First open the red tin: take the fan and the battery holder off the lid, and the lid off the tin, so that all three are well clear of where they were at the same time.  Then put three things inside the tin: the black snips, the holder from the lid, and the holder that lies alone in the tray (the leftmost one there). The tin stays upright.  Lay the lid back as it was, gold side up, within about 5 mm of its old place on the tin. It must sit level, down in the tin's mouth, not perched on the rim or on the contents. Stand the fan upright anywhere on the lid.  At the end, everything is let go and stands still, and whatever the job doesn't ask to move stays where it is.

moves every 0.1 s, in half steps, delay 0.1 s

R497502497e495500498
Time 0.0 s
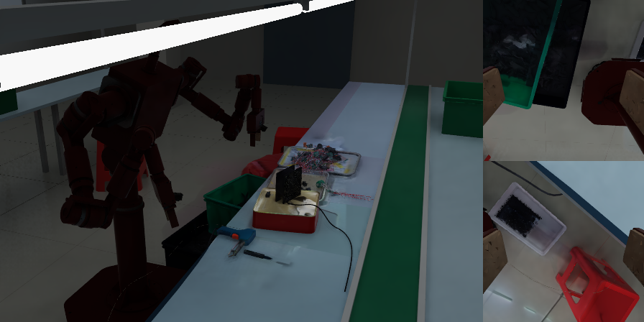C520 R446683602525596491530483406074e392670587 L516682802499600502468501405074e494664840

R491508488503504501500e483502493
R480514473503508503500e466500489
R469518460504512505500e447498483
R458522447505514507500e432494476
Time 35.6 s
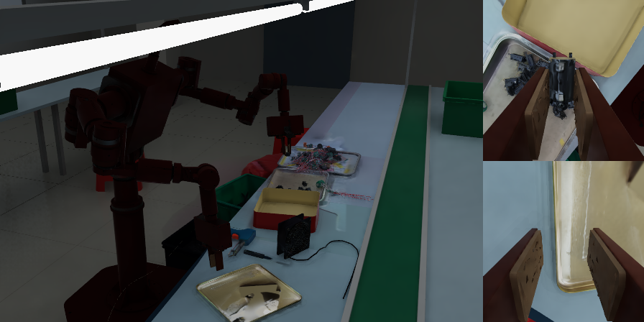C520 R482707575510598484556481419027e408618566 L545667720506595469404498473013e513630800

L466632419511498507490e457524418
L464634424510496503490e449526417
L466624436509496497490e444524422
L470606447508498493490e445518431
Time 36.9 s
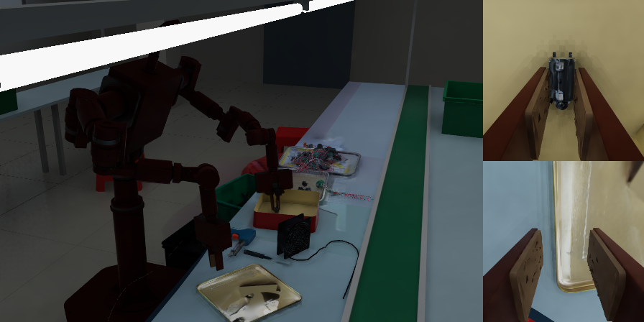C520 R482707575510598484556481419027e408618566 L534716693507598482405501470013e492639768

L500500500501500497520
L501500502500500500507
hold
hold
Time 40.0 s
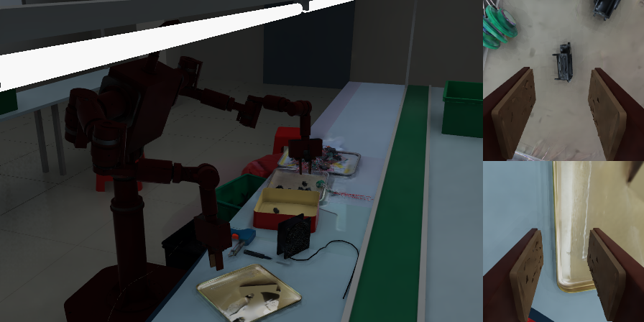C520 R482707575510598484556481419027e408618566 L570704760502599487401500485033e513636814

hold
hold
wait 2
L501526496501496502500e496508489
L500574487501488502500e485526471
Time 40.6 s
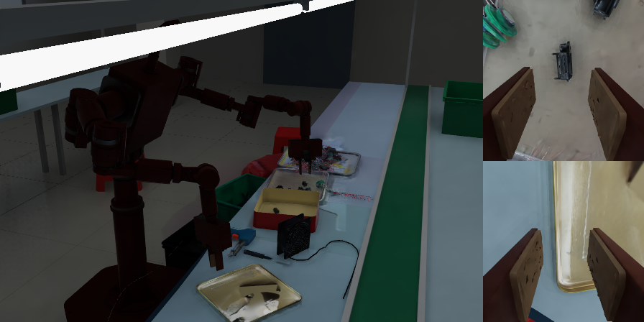C520 R482706575510598484556481419027e408618566 L570705760502599487401500485033e513637814

L497582486500488500500e484532474
L497540492e491516488
L499508498
hold
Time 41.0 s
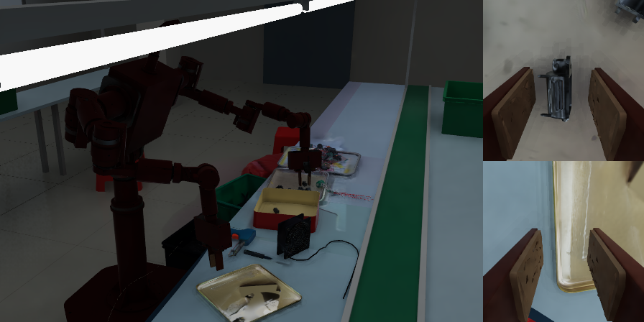C520 R482706575510598484556481419027e408618566 L570717758502599487402499479033e511641810

hold
hold
L500500500500500500467
L500500500500500500467
L501500502500500500487
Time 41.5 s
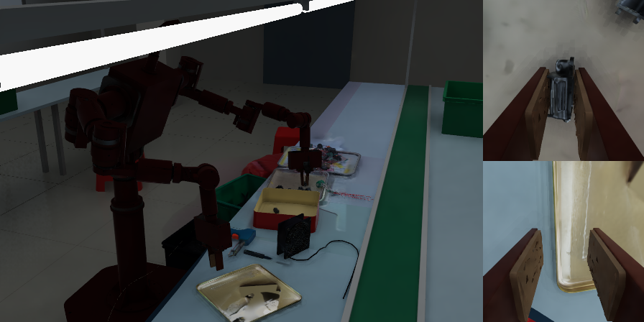C520 R482706575510598484556481419027e408618566 L570717758502599487402499479013e511641810

L500500500500500500487
L500500500500500500487
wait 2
L500492500
L500486500
L500480500
L500474500
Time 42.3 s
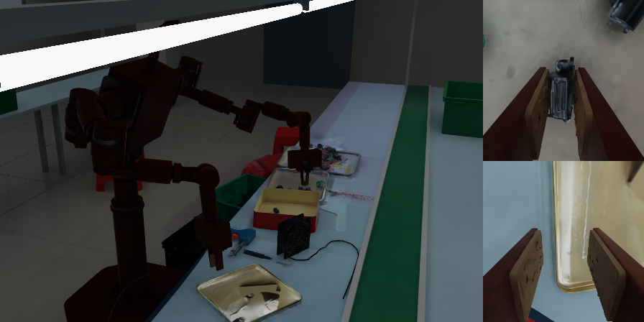C520 R482706575510598484556481419027e408618566 L570715757502599486402500480013e511640810

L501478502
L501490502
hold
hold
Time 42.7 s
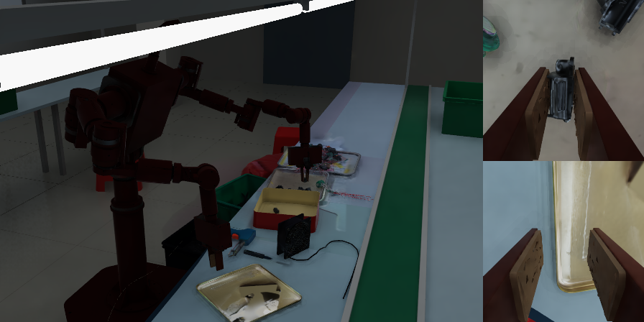C520 R482706575510598484556481419027e408618566 L570711757503599487402500480013e512639811

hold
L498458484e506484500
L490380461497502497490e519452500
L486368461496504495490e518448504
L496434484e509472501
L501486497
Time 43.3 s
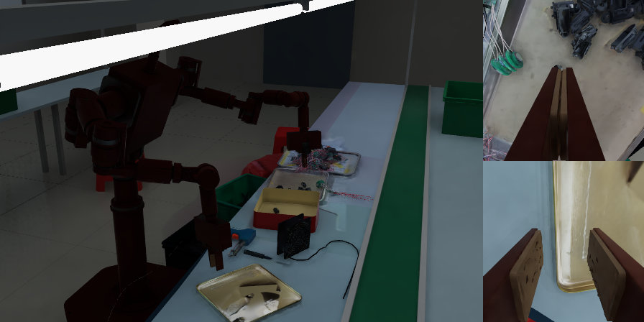C520 R482706575510598484556481419027e408618566 L568692751504599485402501481000e514632811

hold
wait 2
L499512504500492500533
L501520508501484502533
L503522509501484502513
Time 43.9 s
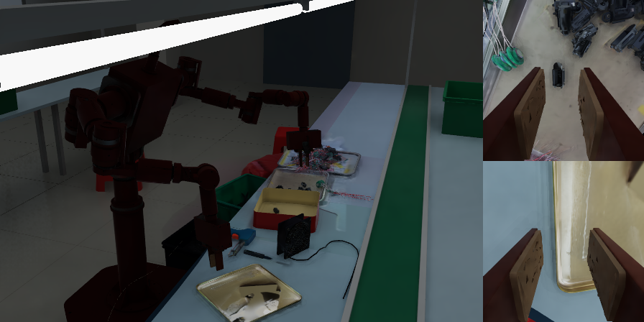C520 R482706575510598484556481419027e408618566 L568693751504599485403501477026e514632812

L503518508500486500500
L502516506500488500500
L502516506500488500500
L502514506501490502500
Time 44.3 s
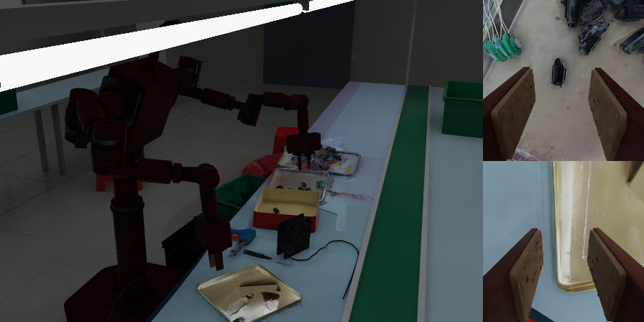C520 R482706575510598484556481419027e408618566 L568696753505599486406500467033e514634813

L502514506501492502500
L501512504500492500500
L499510504502492499500
L501508502500494500500
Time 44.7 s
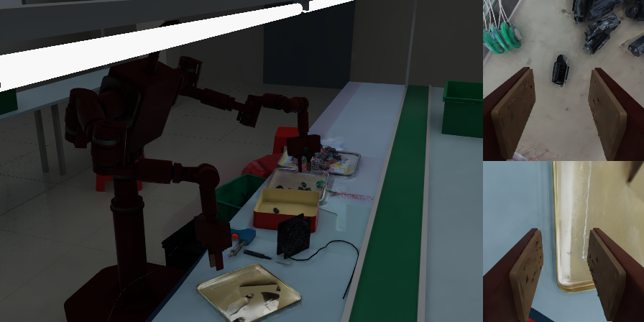C520 R482706575510598484556481419027e408618566 L569699754506599487408500460033e513636813

L501508502500494500500
L501506502500494500500
L501506504500496500500
L501506504500496500500
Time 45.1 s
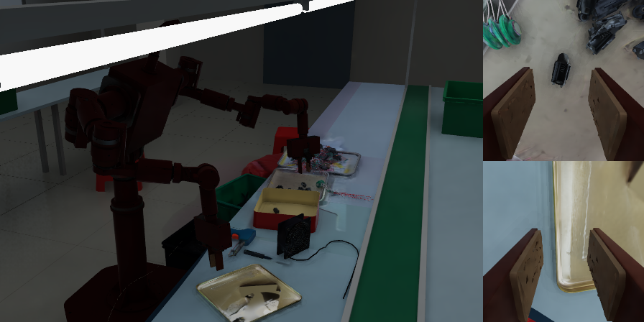C520 R482706575510598484556481419027e408618566 L569701755506599487410500456033e513636813

L501506504500494500500
L501506502
L501506502500496500500
L501504502
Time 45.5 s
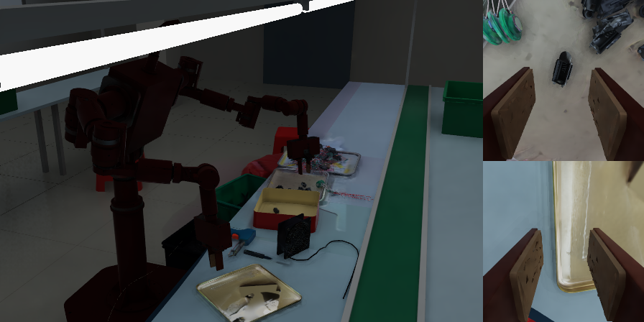C520 R482706575510598484556481419027e408618566 L569702755506599488412500453033e513637814

L501504502500498500500
L501504502500496500500
L501504502
L501504502500498500500
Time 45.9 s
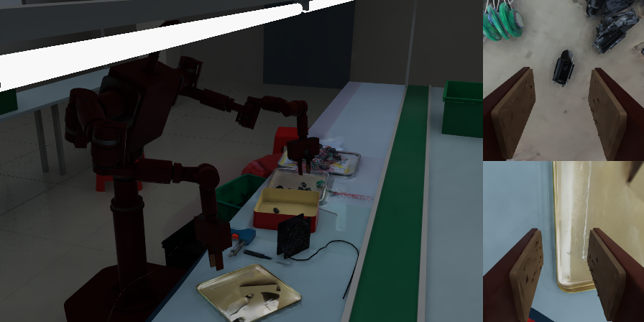C520 R482706575510598484556481419027e408618566 L569703756507599488413500451033e513638814

L501504502500496500500
L501504502
L500506500501496502500
L501506502
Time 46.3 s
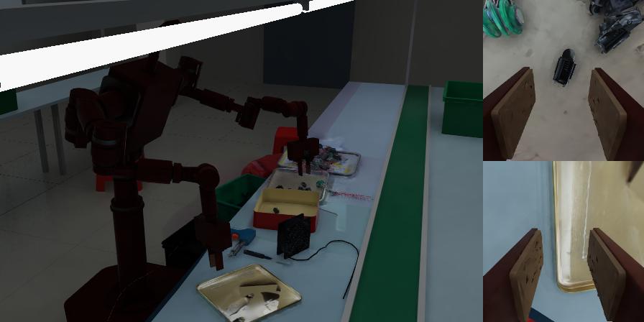C520 R482706575510598484556481419027e408618566 L569704757507599488414500449033e512638814

hold
hold
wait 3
L499504498500504500500e499502498
L499518496500514500500e496506495
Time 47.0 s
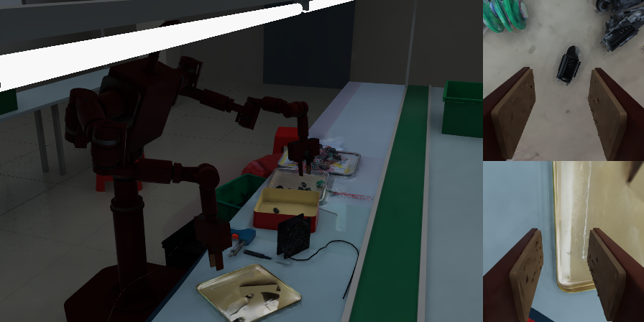C520 R482706575510598484556481419027e408618566 L570704757507599489415500448033e512638814

L499536496500526500500e494512489
L496546495500532500500e493514486
L497546497500532500500e493514486
L496538499500528500500e493512486
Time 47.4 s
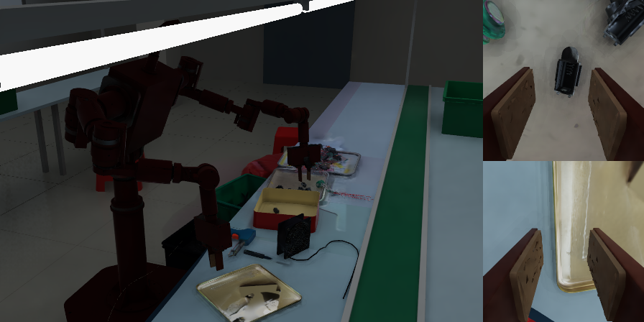C520 R482706575510598484556481419027e408618566 L569712757504599488406500467033e511640812

L495524498500518500500e495510491
L497510499e499504496
hold
hold
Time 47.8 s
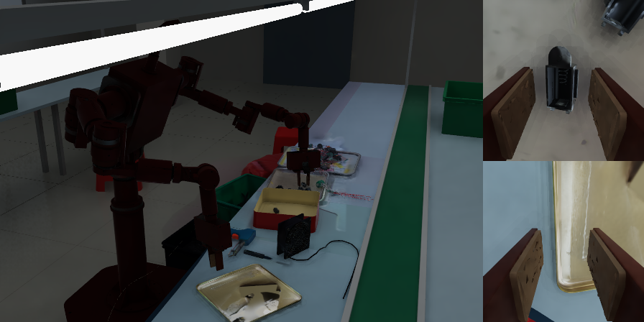C520 R482706575510598484556481419027e408618566 L569716756503599487403500477033e510642810

hold
hold
L500500500500500500467
L500500500500500500467
L502500499500500500487
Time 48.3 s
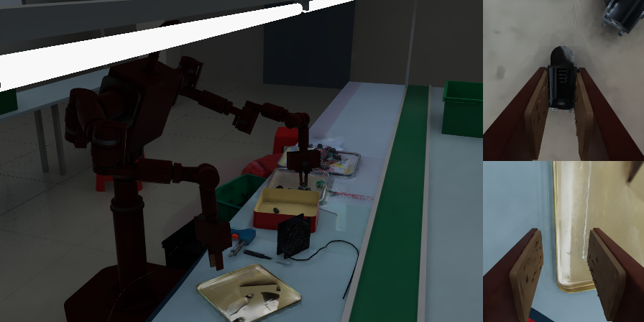C520 R482706575510598484556481419027e408618566 L569716756503599487403500477014e510642810

L500500500500500500487
L500500500500500500487
hold
hold
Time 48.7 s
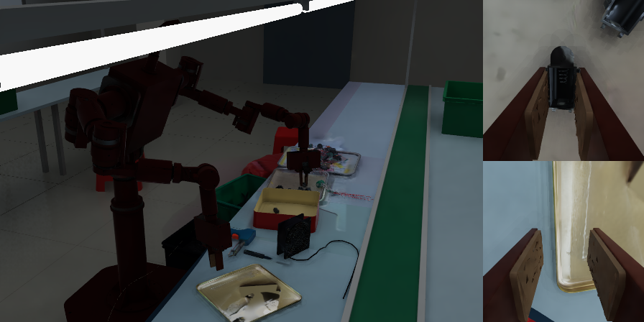C520 R482706575510598484556481419027e408618566 L569716756503599487403500478013e510642810

L500494500
L500488500
L500480500
L500474500
L502476499
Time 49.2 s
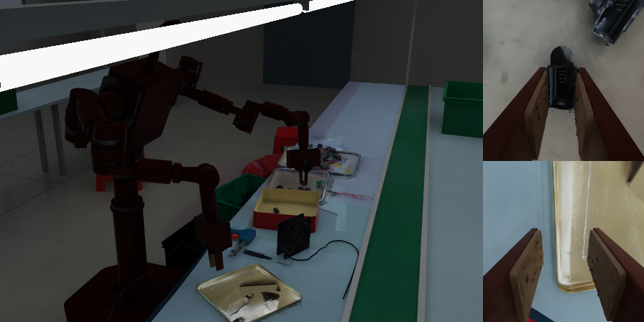C520 R482706575510598484556481419027e408618566 L568713755503599487402500479013e511641810

L500488500
hold
hold
hold
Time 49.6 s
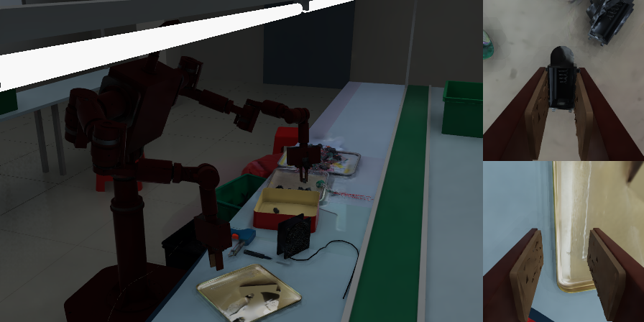C520 R482706575510598484556481419027e408618566 L568711755503599487402500479013e511640811

hold
L495462463496500499490e504484488
L472364376487506494490e514444457
L431264310483514489490e520400427
L448344380491512493490e511430449
L428338396491514488490e503422450
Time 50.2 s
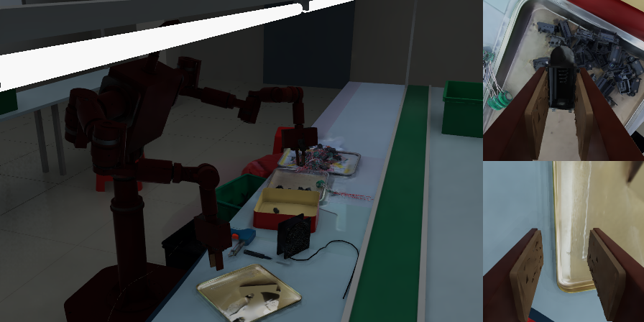C520 R482706575510598484556481419027e408618566 L562684733506598479402502481013e514629802

L387300388495516485490e499400439
L406346417497516486490e494416449
L462440471500506494490e495466481
L494488496
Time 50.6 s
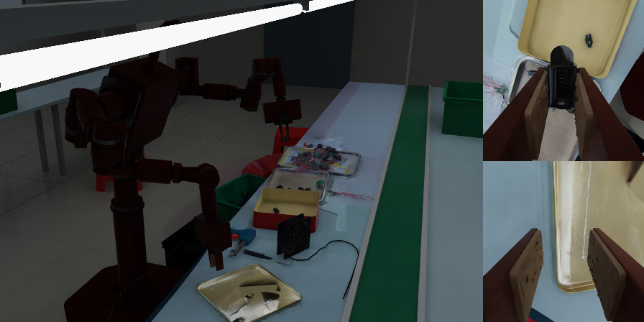C520 R482706575510598484556481419027e408618566 L542649712512596474401510492013e513612791

hold
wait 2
L503518490e499510496
L512564468497500503490e490534484
L521622448493500505490e481560471
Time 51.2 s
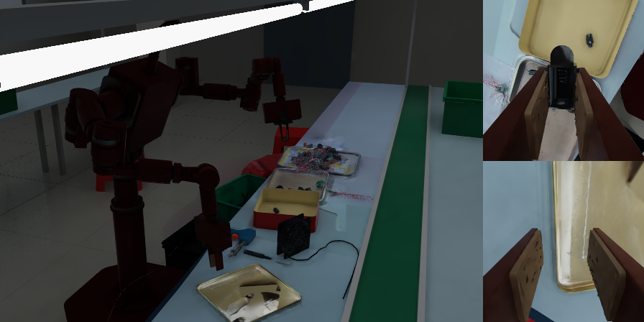C520 R482706575510598484556481419027e408618566 L543650712512596475401510491013e513611791

L525670440495500504490e469580460
L521698446498502501490e455590452
L514704461499502496490e450590456
L504686475500504494490e448580463
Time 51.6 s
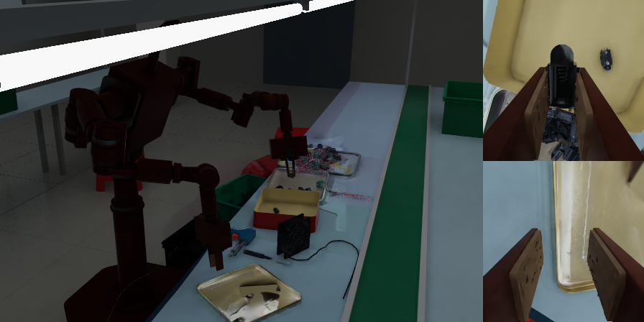C520 R482706575510598484556481419027e408618566 L549689699511595471401509492013e506629782

L497644491502506493490e455560470
L496590499e470536483
L496534499e488512491
L497504499
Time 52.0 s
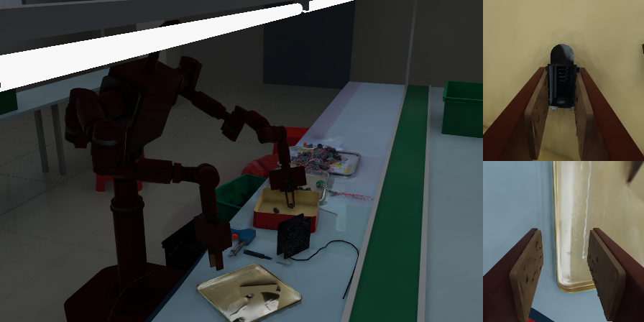C520 R482706575510598484556481419027e408618566 L549715697514595472401513494014e498640776

hold
hold
hold
hold
L500500500500500500520
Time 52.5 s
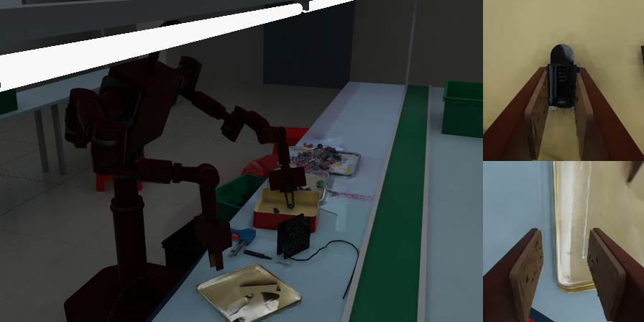C520 R482706575510598484556481419027e408618566 L549715697514595471401513495014e498640776

L500500500500500500520
L500500500500500500507
hold
hold
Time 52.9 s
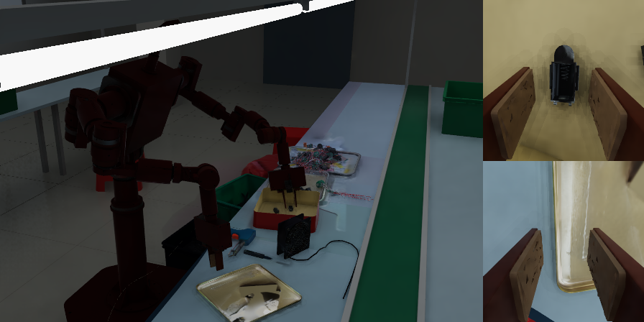C520 R482706575510598484556481419027e408618566 L549715697514595471401513495033e498640777

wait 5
L503490501e503496503
L505466507499500503500e516488514
L507434514498498505500e530478530
L506404523498498505500e541466543
L507380538498498505500e548458555
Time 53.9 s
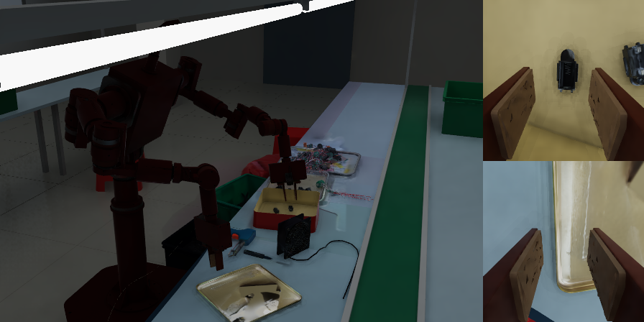C520 R482706575510598484556481419027e408618566 L549705698512595470401510495033e502637781

L505364549e548452561
L503358563e545448567
L495360568501502497500e539446567
L495370574502504493500e532448565
